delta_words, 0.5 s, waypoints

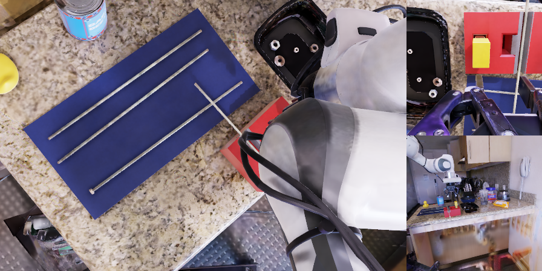R 239 571 97, -1 100 1, -74 0 -68, 48. Camera 708, 19 98 11, 98 -19 0

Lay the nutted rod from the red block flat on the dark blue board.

R left 68 down 56 away 1 tipnear 1 close 18
